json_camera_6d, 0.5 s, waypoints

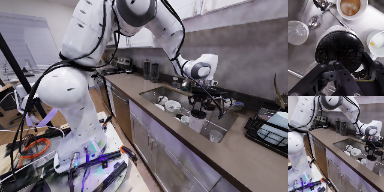R 364 91 626, 2 91 40, -90 -15 40, 39. Camera 412, -1 -89 -45
{"arm": {"position": [0.364, 0.091, 0.626], "rotation": [-0.429, 0.373, -0.823, -0.903, -0.155, 0.400], "gripper": 0.039}}

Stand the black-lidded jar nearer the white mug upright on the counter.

{"arm": {"position": [0.369, 0.112, 0.638], "rotation": [-0.426, 0.387, -0.818, -0.904, -0.140, 0.405], "gripper": 0.039}}
